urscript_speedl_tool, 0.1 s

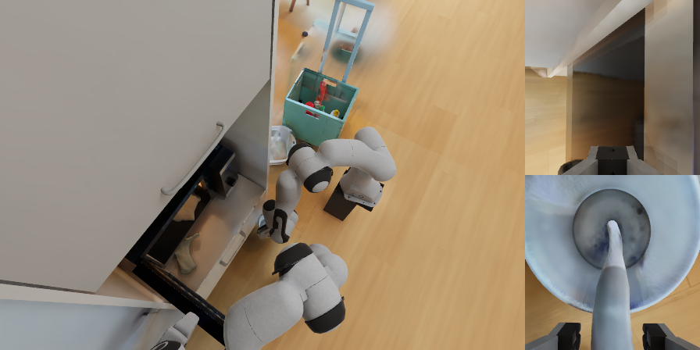R 73 1624 423, 13 97 -21, 86 0 51, 45. L -234 1062 -48, 29 83 47, 45 -56 70, 0. Camera 1789, 0 90 43, 100 0 0

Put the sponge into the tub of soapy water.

speedl(in_tool([0.000, 0.000, 0.000, 0.00, 0.00, 0.00]), a=5) # right
rq_move(107) # right
speedl(in_tool([0.000, 0.000, 0.000, 0.00, 0.00, 0.00]), a=5) # left
rq_move(255) # left
